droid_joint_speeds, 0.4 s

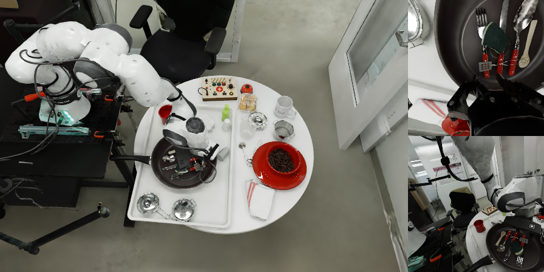R joints -24 57 5 -105 -2 164 -35, 580 -190 54, 6 3 -100, -28 96 2, 56. Camera 593 -792 1284, 0 52 -85, 100 0 0

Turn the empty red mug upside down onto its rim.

[0.16, -0.33, -0.06, -0.18, 0.46, -0.61, 0.92, 0.37]
